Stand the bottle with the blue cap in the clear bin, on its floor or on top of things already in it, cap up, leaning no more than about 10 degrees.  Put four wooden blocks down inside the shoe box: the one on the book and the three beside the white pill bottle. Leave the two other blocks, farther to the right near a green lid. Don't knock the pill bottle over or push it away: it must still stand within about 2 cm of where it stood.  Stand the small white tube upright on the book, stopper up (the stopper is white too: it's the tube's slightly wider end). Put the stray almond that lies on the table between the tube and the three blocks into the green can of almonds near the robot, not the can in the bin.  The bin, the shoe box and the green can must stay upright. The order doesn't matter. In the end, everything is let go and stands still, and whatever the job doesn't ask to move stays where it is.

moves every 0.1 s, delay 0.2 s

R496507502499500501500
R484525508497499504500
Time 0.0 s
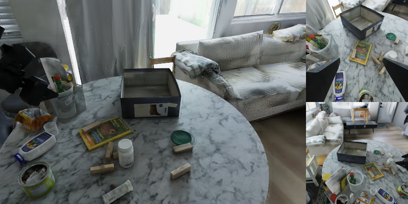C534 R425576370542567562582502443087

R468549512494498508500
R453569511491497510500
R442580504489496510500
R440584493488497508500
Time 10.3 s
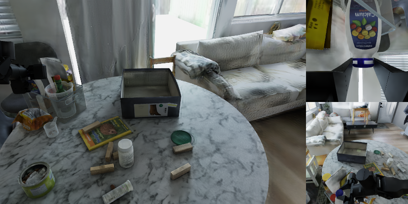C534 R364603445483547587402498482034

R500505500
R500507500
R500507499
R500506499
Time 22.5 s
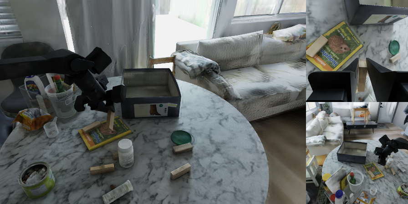C534 R463612395538588529592464489012

R500472527516498492490
R500472528517497492490
R500473529517497492490
R501474530517497492490
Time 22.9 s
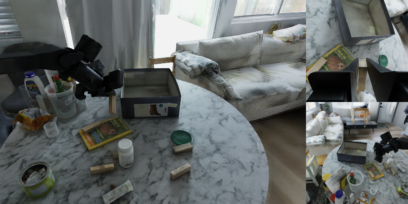C534 R463598407548571551588456481012

R501473531517497492490
R501475531517496493490
R500473535513496495490
R500471540510496496490
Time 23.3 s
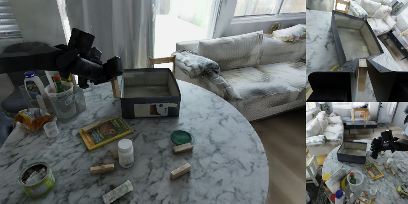C534 R464589418551554566584452474012

R500474536505496498490
R500480529502497499490
R501491515
R501499505
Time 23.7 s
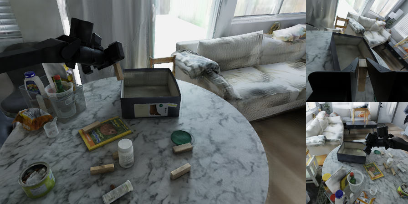C534 R464578434550543575583452473012

hold
hold
hold
hold
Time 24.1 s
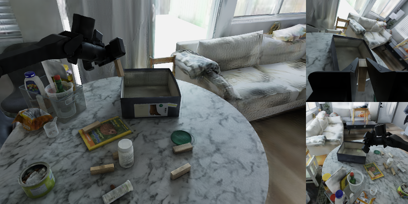C534 R464577435549543575583452473012

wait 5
R503504502501501502490
R510518506503504507490
R518537510506508514490
R526552511509512519490
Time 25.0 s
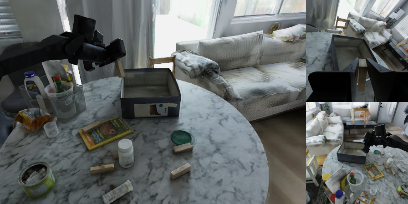C534 R465580436549544575584455471012

R529562511510514521490
R527565509511515521490
R524560506511514519490
R519550503509511516490
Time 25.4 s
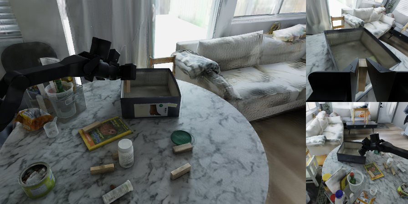C534 R476604440551549571585483451012

R512531501506507510490
R505511500502503504490
hold
hold
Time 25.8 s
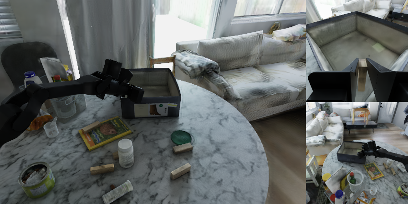C534 R481618440552551569580500440012

hold
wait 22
R501499500501500500527
R500500501500500500527
R495489495500500500524
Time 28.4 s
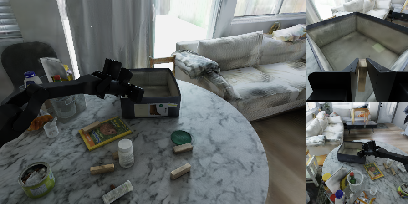C534 R481617441552551569580500440013

R490476490
R481471482495496497500
R474471476490492493500
R476479477488492492500
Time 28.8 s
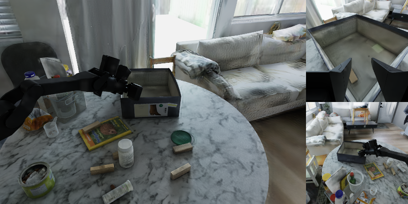C534 R477610437551552569581499441038

R480484481490493493500
R490492490495496497500
R497497496
hold
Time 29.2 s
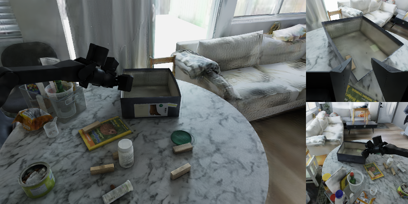C534 R469603430549556567586484451038

hold
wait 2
R499500500
R499501500499499499500
R498503499496498497500
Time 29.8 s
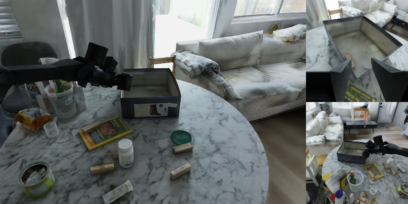C534 R469603429549556567586483451038

R497505499494496496500
R495506499493494495500
R495507497492493494500
R494509496490492493500
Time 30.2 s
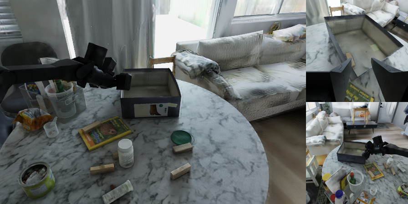C534 R468604429548558566587478456038

R493510496488491492500
R491511495486489491500
R490511495486487490500
R490512494485486490500
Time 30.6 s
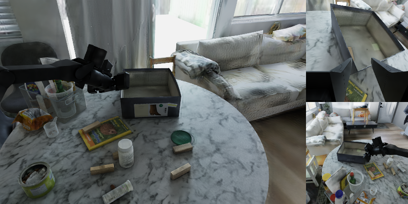C534 R465608427545563563589462474038

R489513494484485490500
R488513493483484489500
R488514492483483489500
R488514491483482489500
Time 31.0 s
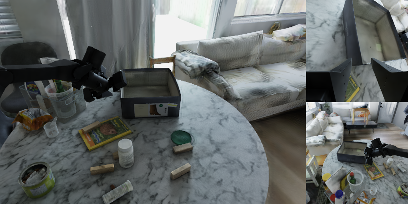C534 R461612425542569560586449498038

R487514491482480489500
R486513491482478488500
R485514490482478489500
R486514489482477489500
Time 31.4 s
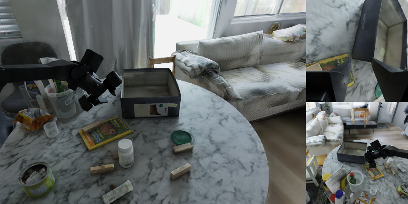C534 R455618421537577553571440538038

R486513488483477490500
R485514488483476491500
R485513487483476491500
R485512488483475491500
